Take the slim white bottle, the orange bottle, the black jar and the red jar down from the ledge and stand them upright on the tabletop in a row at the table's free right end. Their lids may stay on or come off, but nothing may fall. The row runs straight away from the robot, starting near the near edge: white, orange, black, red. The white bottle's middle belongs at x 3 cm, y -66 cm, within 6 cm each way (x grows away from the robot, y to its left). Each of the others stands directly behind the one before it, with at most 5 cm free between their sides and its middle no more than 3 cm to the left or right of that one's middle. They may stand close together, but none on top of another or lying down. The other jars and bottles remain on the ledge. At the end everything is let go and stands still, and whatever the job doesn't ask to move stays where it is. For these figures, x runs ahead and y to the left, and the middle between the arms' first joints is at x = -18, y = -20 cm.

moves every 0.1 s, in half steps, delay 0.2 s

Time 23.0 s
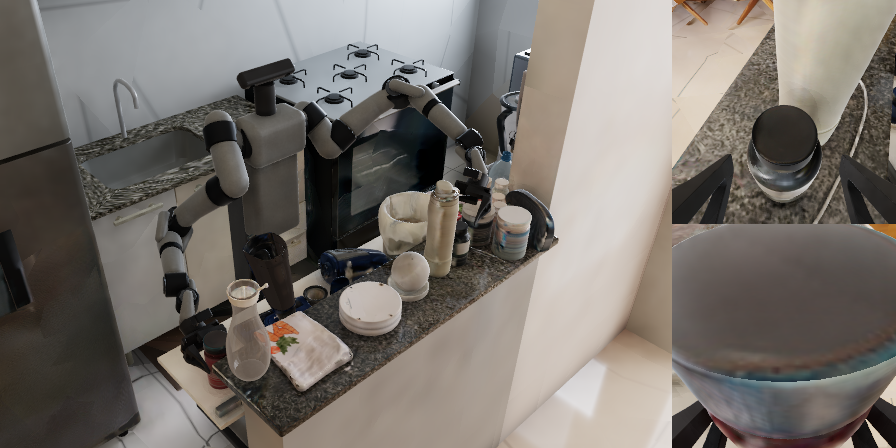C534 R432803536563535431426500432065e383779655 L585756624460551424411499546067e547705727

R503510497 L492514479e500490476
R501510496 L494510483e500488479
R498506496 L497508492
R501504499 L497500492
R501500499499500499525 L498498496499500499460
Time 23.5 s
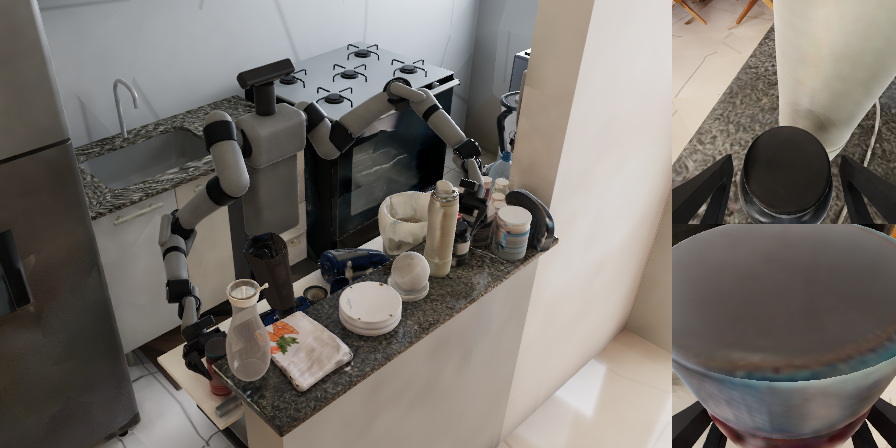C534 R432807534563535431426500433065e385780654 L583760619460551424411499546067e548704722

R501500499500502500525 L498500496499500499460
R500496497500502500522 L498500496500500500460
R497500500500500500505 L500500497500500500460
R497502500 L500502500500500500460
R494504500 L499500499500500500460
